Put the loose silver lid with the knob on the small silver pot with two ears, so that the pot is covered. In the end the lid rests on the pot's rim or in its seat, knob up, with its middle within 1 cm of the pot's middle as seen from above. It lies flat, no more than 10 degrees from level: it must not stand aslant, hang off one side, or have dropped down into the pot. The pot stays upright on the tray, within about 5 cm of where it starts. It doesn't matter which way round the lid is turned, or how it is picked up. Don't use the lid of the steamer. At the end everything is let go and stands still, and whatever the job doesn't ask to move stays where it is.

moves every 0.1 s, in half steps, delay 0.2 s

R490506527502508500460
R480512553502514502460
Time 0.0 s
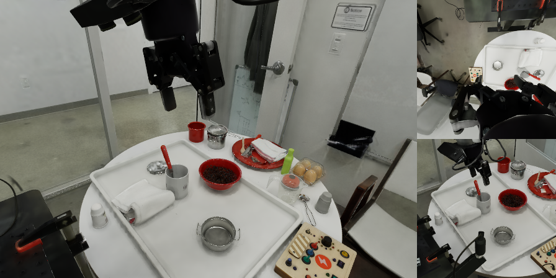C530 R496541335520598495429518568083e393437272

R472516580503522503460
R468518598503526503469
R471518604505528503478
R485514579503522503486
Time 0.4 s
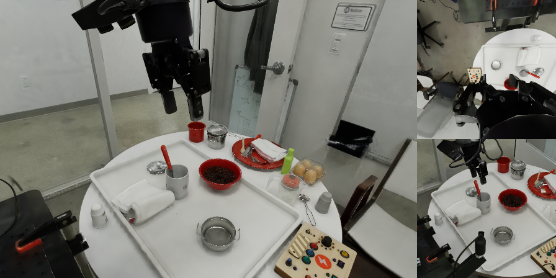C530 R492543343519598494434518573055e395437275

R487514579505522503495
R484516582505524503500
R479518596505526503500
R483514578503520503500
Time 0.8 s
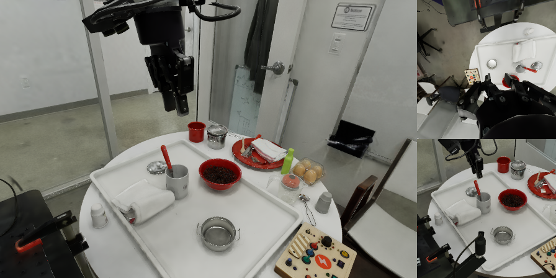C530 R488546353518598493443516580041e399435280

R482516582505522505500
R480518584505524505500
R477520595505528505500
R481516578505522503500
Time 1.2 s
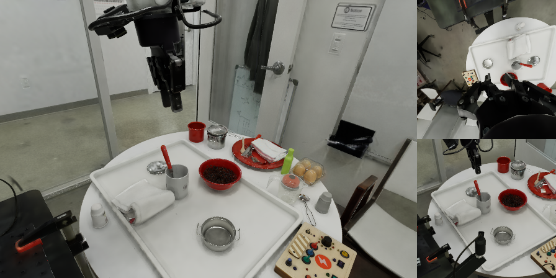C530 R485548364516598493451514586041e404435286

R480520582505522505500
R480522584505524505500
R475524595505528505500
R479520577505522503500
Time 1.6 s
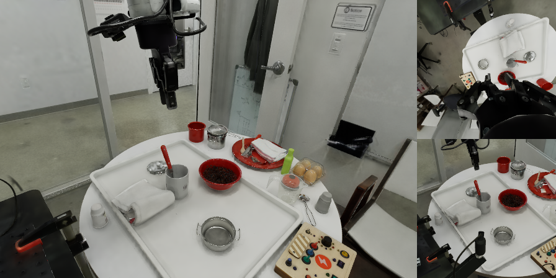C530 R481551374514599493460513591041e409435292

R478522581505522505500
R477524585505524505500
R475528595505526505500
R481522578503520503500
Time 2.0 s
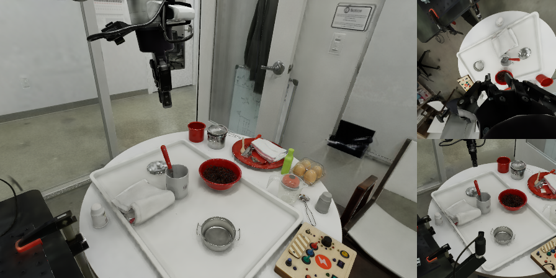C530 R477555384512599493470511595041e414436298

R481526580503522503500
R482530582503524503500
R480532592503526503500
R486526575504520501500
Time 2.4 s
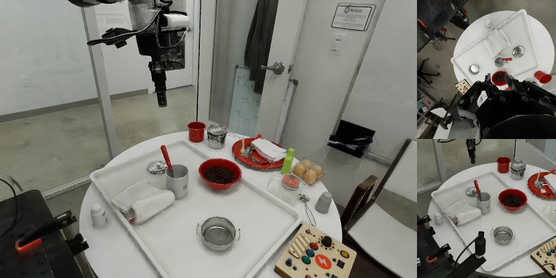C530 R473559395509599493480508598041e419438305

R487532577502520500500
R487536579502522500500
R483540588502526500500
R489532571502520498500
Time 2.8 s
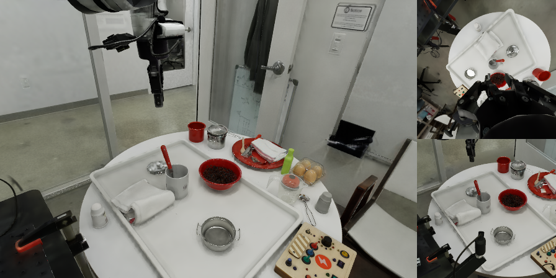C530 R469563405507600494490507599041e424441312

R488538573502520498500
R488544575504522499500
R484550582504526501500
R489540567502520500500
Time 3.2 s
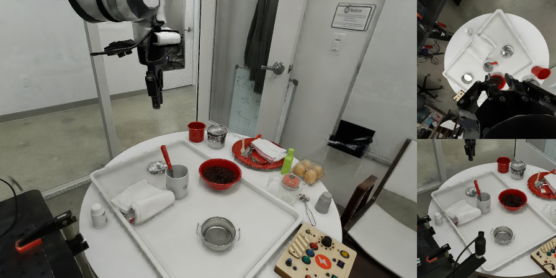C530 R465570415505600495502505600041e429446320

R492548566502520500500
R494554566502522498500
R492564572504526499500
R497552559502520498500
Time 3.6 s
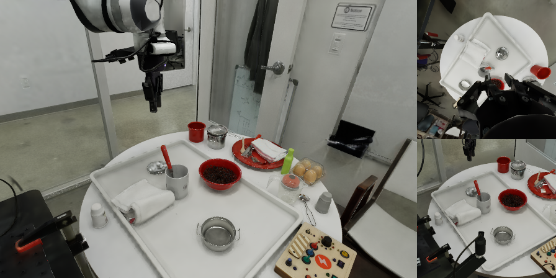C530 R462576423503600495511504599041e432451327

R498560555502520498500
R501566553502522498500
R500576555504526499500
R500560545503520497500
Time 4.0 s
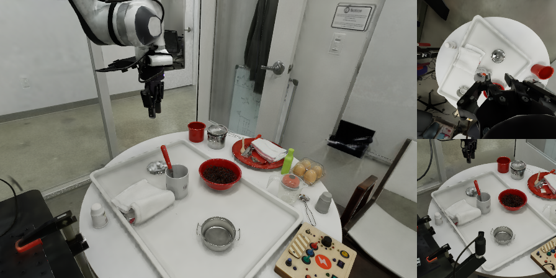C530 R460585429501600496521503598041e434457334

R502568539503520497500
R504572536503522497500
R504584536504524499500
R506566530502520498500
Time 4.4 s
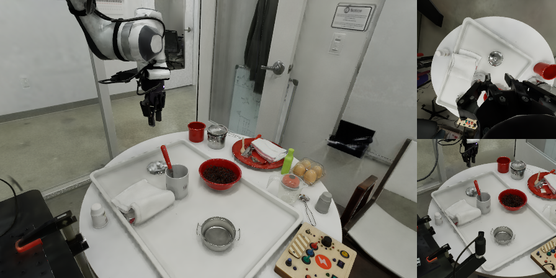C530 R458595434500600497531503595041e436464340

R507572526502514498500
R509576524503510497500
R507586522503508497500
R508566520501506496500
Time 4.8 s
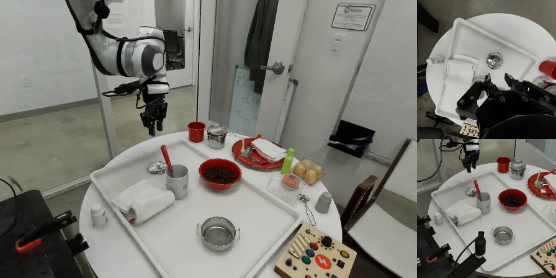C530 R458607436499600498538502592041e437470345

R508566518501506496500
R511558517
R511556515
R512550513
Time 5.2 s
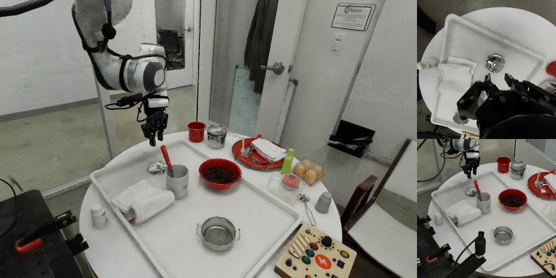C530 R457617436498600498540502591041e438477350

R512540513
R511532515
R511526515
R510522512
